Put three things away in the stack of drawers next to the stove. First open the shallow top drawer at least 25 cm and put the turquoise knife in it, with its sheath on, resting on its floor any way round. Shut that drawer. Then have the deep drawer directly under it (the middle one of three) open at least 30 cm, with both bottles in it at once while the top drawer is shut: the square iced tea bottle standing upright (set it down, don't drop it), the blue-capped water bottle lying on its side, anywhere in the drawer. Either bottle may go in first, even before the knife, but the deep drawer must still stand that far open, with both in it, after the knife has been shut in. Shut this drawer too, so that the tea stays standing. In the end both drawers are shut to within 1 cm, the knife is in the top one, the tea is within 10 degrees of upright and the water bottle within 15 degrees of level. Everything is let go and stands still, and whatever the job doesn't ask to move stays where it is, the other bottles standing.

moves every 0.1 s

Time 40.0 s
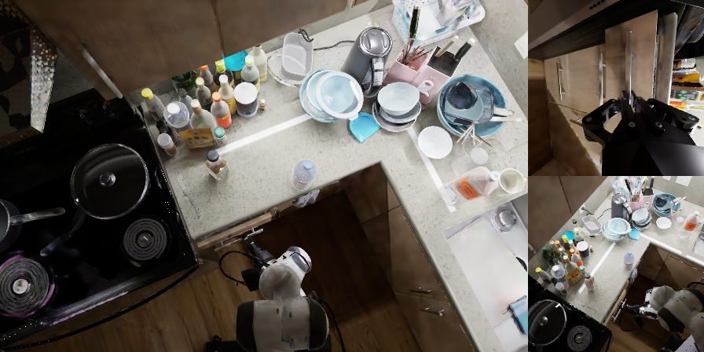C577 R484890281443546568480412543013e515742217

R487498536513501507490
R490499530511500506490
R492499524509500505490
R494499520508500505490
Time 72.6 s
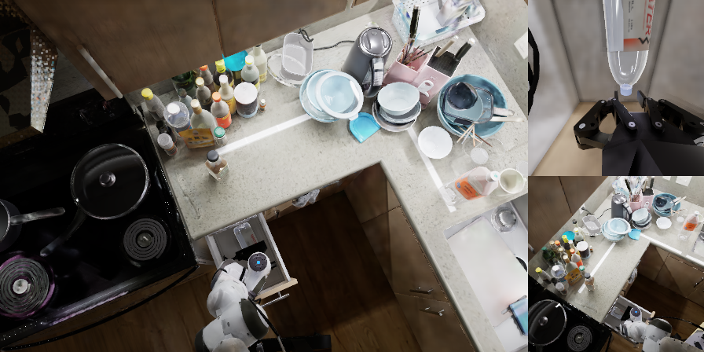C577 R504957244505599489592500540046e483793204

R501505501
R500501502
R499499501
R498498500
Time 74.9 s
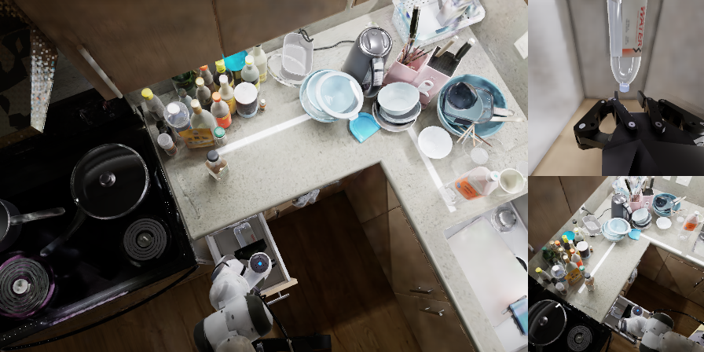C577 R503947247502600493591502542046e485781210

R496408504502498511500
R498406502502498510500
R499407500502498508506
R497409499503498507506
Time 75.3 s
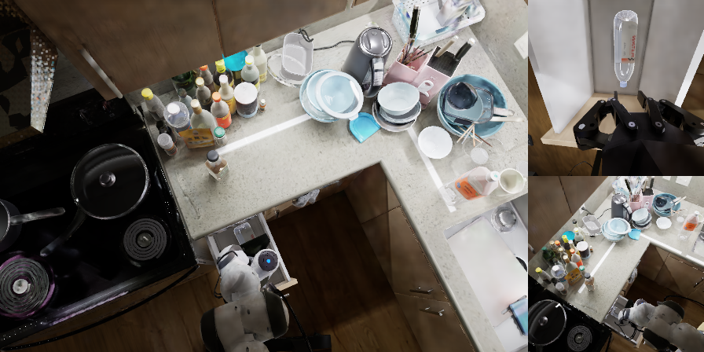C577 R502919251492600496589509544050e494752215

R495411500504498507506
R494412503506498507500
R493413507508498508500
R493414512511498508500
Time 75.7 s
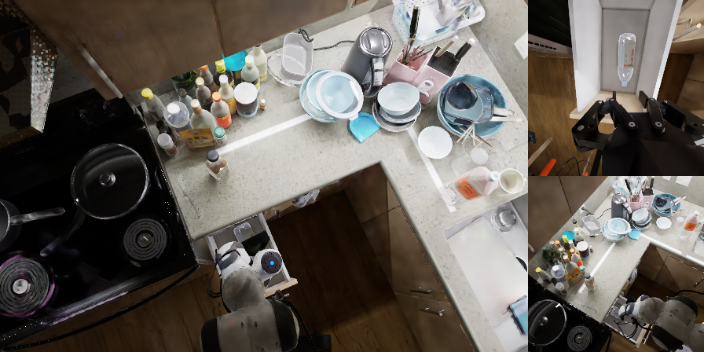C577 R500898253487599500588511547054e497732212

R494414516513498509500
R494415519515498508500
R494416521516497508500
R493417523517497508500
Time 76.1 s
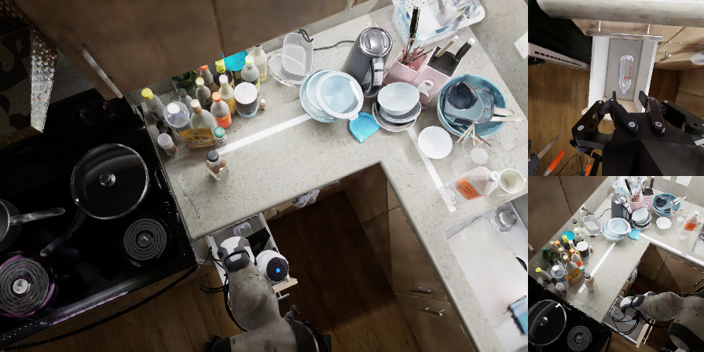C577 R496872260478596515585511551054e506712203

R492418523517497507500
R492418524517497507500
R491418525517498507500
R488418526517498508500
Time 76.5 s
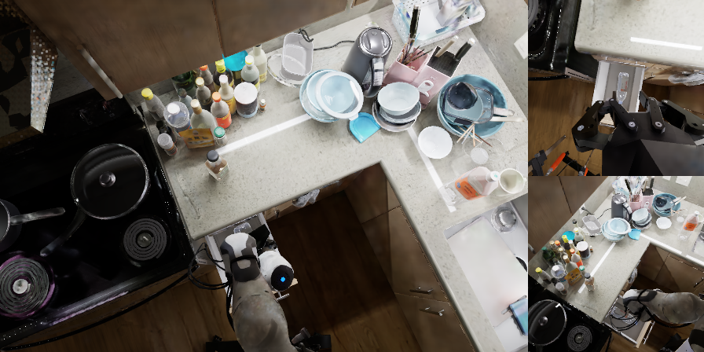C577 R494852266474592527583507555054e510699193

R486420531517497509500
R484422536517497509500
R482428545516498509500
R481434551515498509500
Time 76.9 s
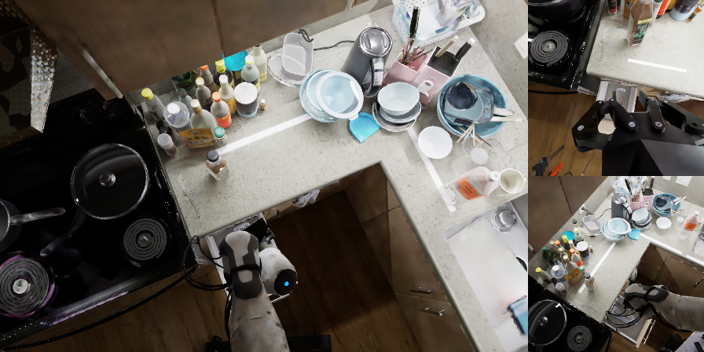C577 R489828276466585541581503559054e510690180

R481448553512499508507
R482460555510499507507
R483469555508500506500
R487480545505500505500
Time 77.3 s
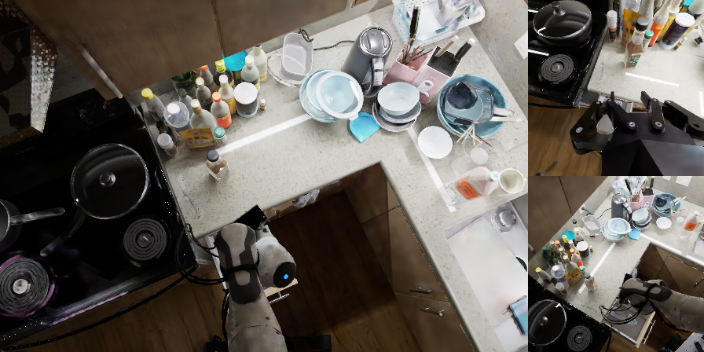C577 R484815288462578549579500561061e510688177

R486487548504501505500
R485491551503501505500
R483492558503501505500
R485495551502501504500
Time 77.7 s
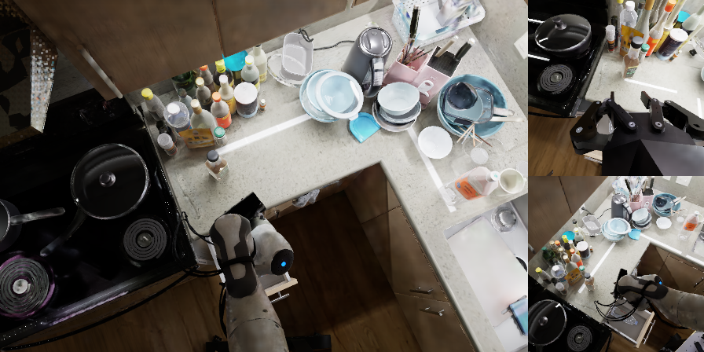C577 R481810296460576551578499562061e510689180

R484497553502502504507
R484498555502502504507
R484497560502502504505
R488498553502502503500
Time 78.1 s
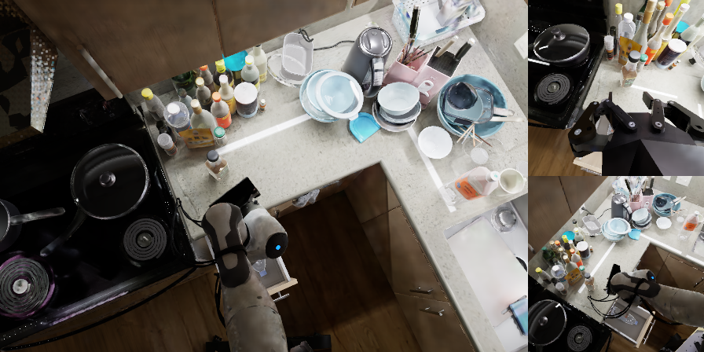C577 R476808307458575552578499563068e509693185

R489499552502502503500
R490500549502502503500
R490499547502502503500
R491500544502502503500
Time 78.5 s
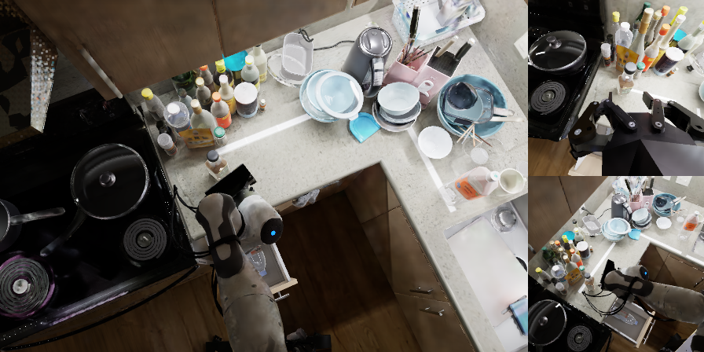C577 R473806317458573553578499563068e508697190

R492501540501502503500
R495502532501502503500
R496502529501502503500
R497502526500501503500
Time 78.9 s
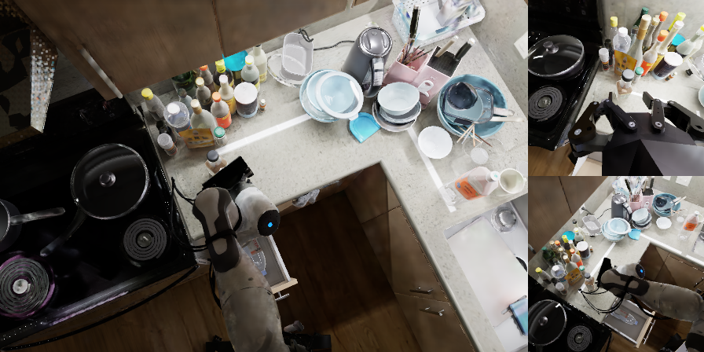C577 R471806323458572554578498563068e507700193

R497501526500501503500
R497501525500501503500
R497502525501502503500
R496502524501502503500
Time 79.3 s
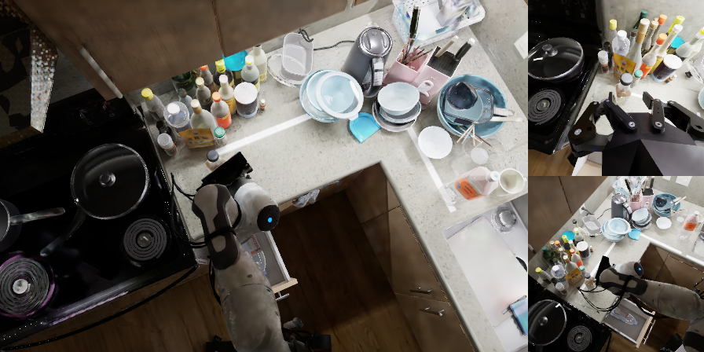C577 R470805326457572555578499563068e506702195

R497503522
R498503520
R500503517
R501503516
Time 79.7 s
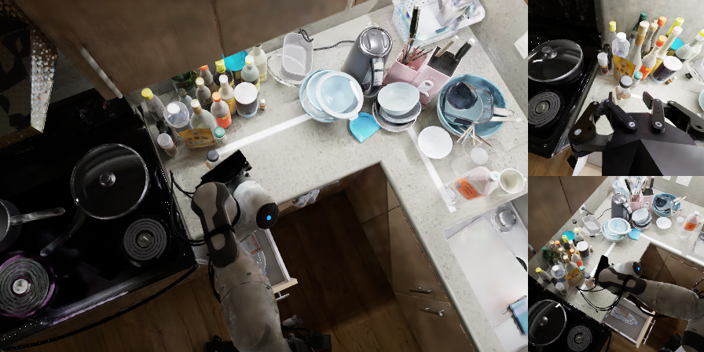C577 R469805328457571555578499563068e506703196

R501503515
R501503514
R500503513
R499503510
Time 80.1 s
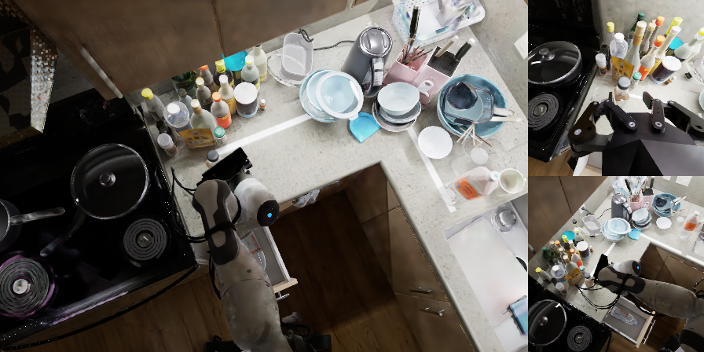C577 R469806331457571556579500562068e506705197

R499501506
R499500502
hold
R500498498
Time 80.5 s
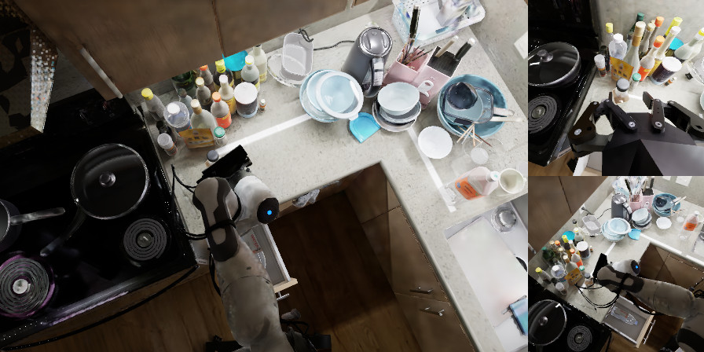C577 R469806332456571556579500561068e505706199

R500498498
R500498498
R500498497
R500499497
R501499497
R501499497
R501499497
R495506503
R490513509
R483523518
R478532526
R482530526
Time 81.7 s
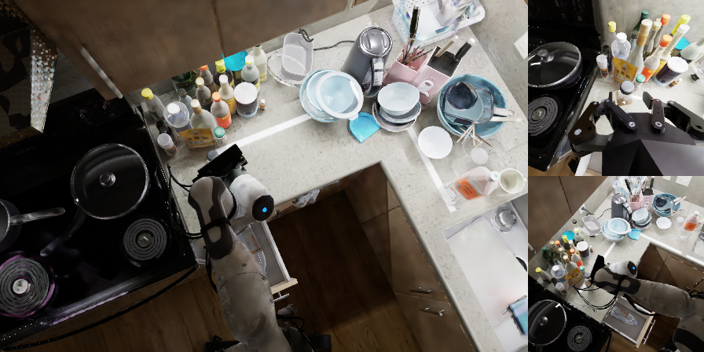C577 R465809333455571555578501562068e504709200

R485529527
R488526528
R493518524502501499488
R497512519502502499488
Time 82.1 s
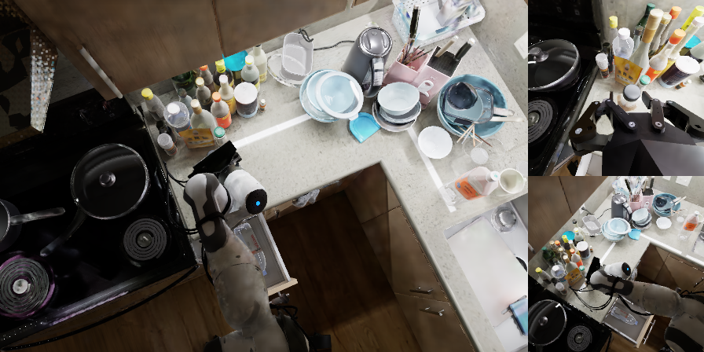C577 R460816338455571554578502563065e501716205

R500508515501502499491
R501505512
R500504509
R500505508
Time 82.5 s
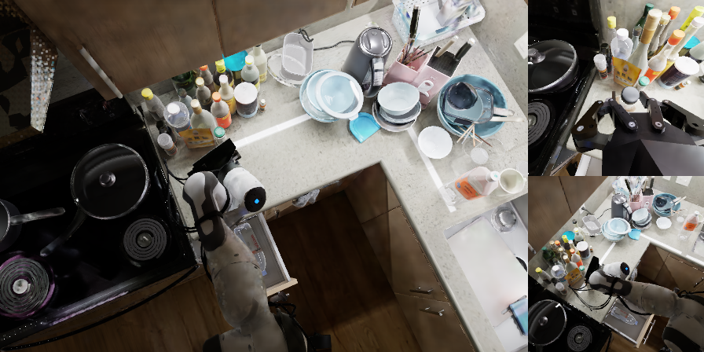C577 R460816340456571554578501562056e500718206

R500505507
R501505505
R502503504
R501501502
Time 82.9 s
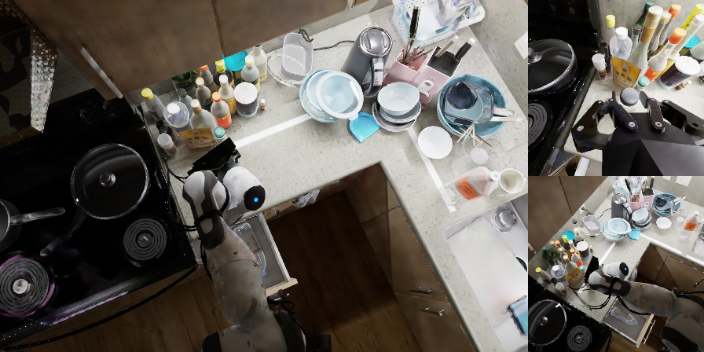C577 R460818341456571555579501562056e500720207

R501499501501500499460
R500498499501500500460
R500498499501500500460
R500499498500500500460
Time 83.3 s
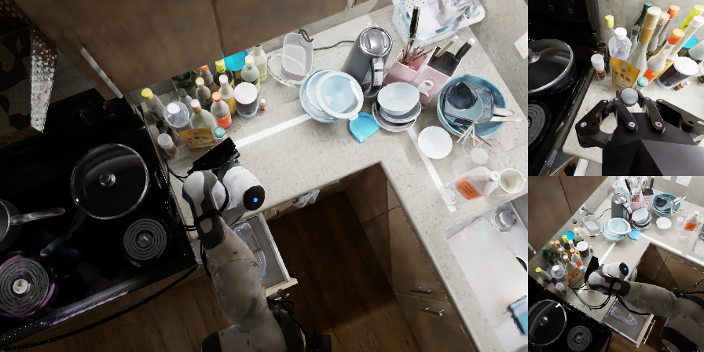C577 R460818342457571555579500562040e500720207

R500499498500500500460
R500499498500500500460
R500499498500500500460
R500499498
R500499498
R500499498
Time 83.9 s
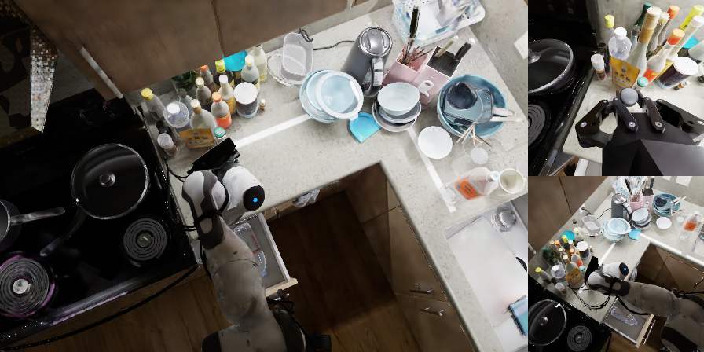C577 R460818342457571556579500561040e500720207

R500499498
R501487497
R501475497
R501466497
R501456497
R500461497
